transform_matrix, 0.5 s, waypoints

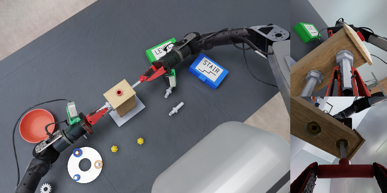R 443 -122 174, 0 100 1, -51 -1 86, 64. L 441 69 170, 0 -100 3, -60 3 80, 13. Camera 222 61 919, 21 -17 -96, -63 -77 0
right matrix: -0.858 -0.514 0.003 0.443 0.008 -0.007 1.000 -0.122 -0.514 0.858 0.010 0.174; gripper: 0.064
left matrix: 0.798 -0.603 -0.002 0.441 0.018 0.027 -0.999 0.069 0.602 0.798 0.033 0.170; gripper: 0.013

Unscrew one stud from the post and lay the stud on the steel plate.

right matrix: -0.858 -0.513 0.003 0.443 0.010 -0.012 1.000 -0.121 -0.513 0.858 0.015 0.174; gripper: 0.048
left matrix: 0.799 -0.602 0.001 0.441 0.024 0.031 -0.999 0.076 0.601 0.798 0.039 0.174; gripper: 0.000
